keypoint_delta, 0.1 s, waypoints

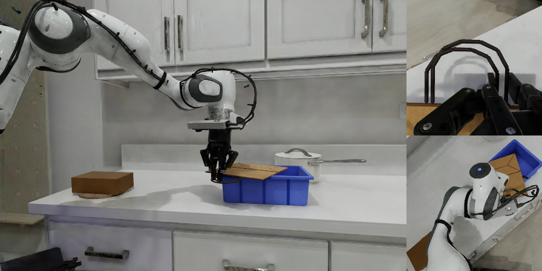R 41 172 780, -9 99 -13, -80 0 60, 15. Camera 267, 0 5 100, 100 2 0

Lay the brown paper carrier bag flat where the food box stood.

R505502500490501512514501494
